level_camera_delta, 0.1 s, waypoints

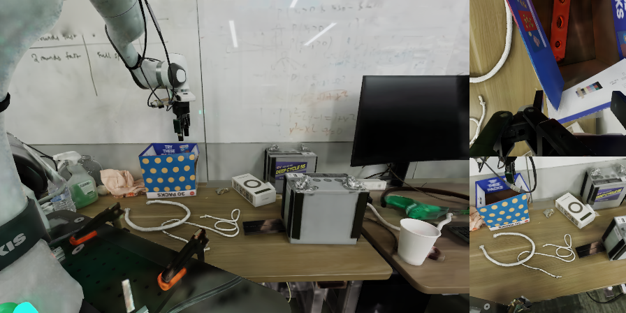R -243 195 889, -2 100 8, 10 -8 99, 73. Camera 492, 0 31 95, 100 1 0

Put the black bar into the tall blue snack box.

R550488477498498499510
